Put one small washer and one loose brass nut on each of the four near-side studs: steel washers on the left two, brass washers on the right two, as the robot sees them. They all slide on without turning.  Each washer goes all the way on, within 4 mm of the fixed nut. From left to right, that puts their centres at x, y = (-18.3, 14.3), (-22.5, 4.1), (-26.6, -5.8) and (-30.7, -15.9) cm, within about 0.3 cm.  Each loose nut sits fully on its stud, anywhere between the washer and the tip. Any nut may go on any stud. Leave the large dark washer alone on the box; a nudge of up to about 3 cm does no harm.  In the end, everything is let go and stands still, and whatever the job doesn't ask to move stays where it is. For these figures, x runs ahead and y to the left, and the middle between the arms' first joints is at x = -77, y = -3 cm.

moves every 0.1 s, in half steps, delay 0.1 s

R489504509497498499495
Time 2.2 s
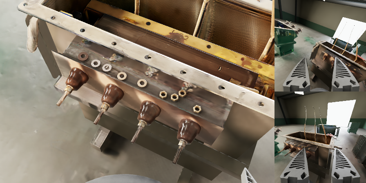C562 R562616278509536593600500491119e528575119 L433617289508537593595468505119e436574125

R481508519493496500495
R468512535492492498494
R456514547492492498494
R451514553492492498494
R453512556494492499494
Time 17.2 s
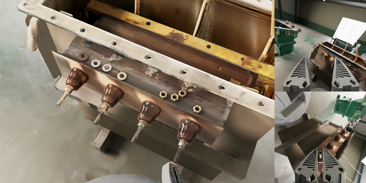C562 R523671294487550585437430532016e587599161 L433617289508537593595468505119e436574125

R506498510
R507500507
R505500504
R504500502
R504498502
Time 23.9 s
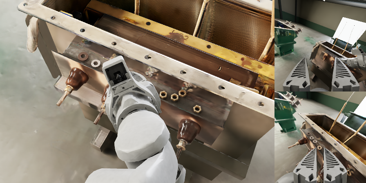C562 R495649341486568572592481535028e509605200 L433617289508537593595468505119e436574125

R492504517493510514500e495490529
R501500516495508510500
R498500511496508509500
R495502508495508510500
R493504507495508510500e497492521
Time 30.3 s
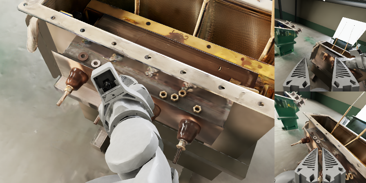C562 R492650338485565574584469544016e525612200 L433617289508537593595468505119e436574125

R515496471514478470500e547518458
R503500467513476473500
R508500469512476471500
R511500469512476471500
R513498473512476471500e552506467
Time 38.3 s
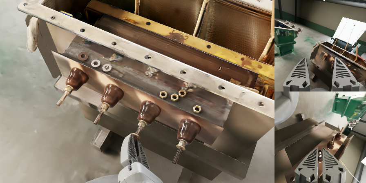C562 R501671311488550586437430532016e575611186 L433617289508537593595468505119e436574125

R507498515
R505498511
R505500511
R505500511
R505500508
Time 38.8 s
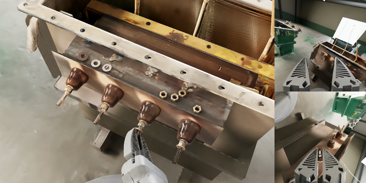C562 R503671315488550586437430532016e576611188 L433617289508537593595468505119e436574125

R504500507
R504500507
R503500505
hold
hold
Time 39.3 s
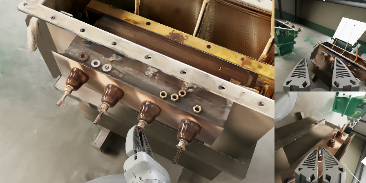C562 R503671316488550586437430532016e576611189 L433617289508537593595468505119e436574125

hold
R500500500500500500515
R500500500500500500515
R500500500500500500509
hold
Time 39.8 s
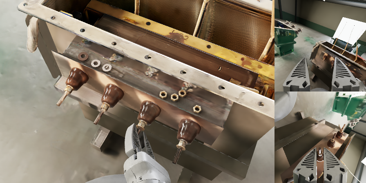C562 R503671316488550586437430532029e576611189 L433617289508537593595468505119e436574125

hold
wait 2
R505492492
R512482485
R515478479
R517478478
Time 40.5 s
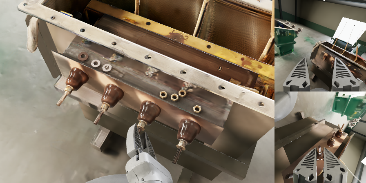C562 R505669315488550586437430532029e578610188 L433617289508537593595468505119e436574125

R511472481500504512500
R508468483502510522500
R494472490503514531500
R482474497502516537500
R475474506502518537500
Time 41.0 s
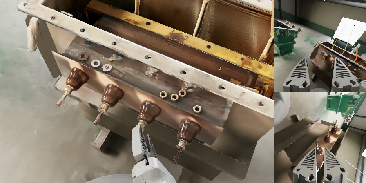C562 R506662312485546587452420535029e580609183 L433617289508537593595468505119e436574125

R475478509502518537500
R474482512502518537500
R476484515502520537500
R476486518502522537500
R476486518504522536500
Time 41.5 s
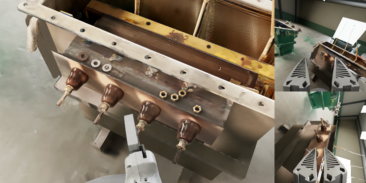C562 R498655317486538591490408537029e567613179 L433617289508537593595468505119e436574125

R476488518503522534500
R477490520500522533500
R478490521498524534500
R478490521498524534500
R478492521498524534500
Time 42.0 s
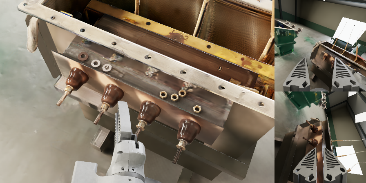C562 R493651324494533594525409534029e548616178 L433617289508537593595468505119e436574125

R479494523497524533500
R480494525494526532500
R481494526493526533500
R481494526490524533500
R482494528487522532500
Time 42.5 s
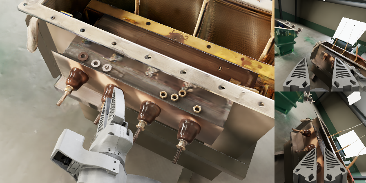C562 R489650331504538593557423529029e526613181 L433617289508537593595468505119e436574125

R483494530485522533500
R485490533485522533500
R485490533483518532500
R487492535480514532500
R487494535478510533500e474480567
